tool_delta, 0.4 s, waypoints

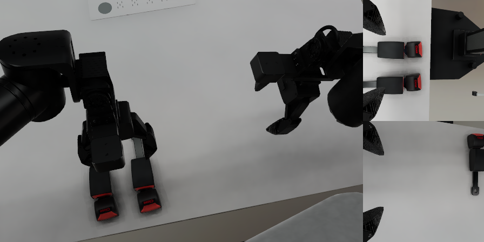R 179 798 317, -34 94 -6, -19 0 98, 92. L -122 778 189, 6 94 -33, -98 -1 -20, 92. Camera 895, 0 94 34, 100 0 0

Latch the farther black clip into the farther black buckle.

R499500500500500500500 L500505496500500500501
